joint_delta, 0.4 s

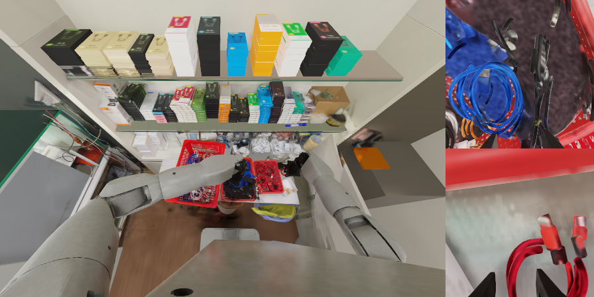R joints -12 -28 19 59 45 0 70, 504 -361 19, -6 19 -98, 100 -6 -7, 27. L joints 39 30 -80 -95 -35 36 77, 403 0 157, -7 1 -100, -87 48 7, 31. Torso joints -103. Base. Head 0 60. Camera 157 61 934, 51 1 -86, 2 -100 0

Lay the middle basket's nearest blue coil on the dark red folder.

R509496495545496486523501 L497493503522500482481501 B500500500 E500500
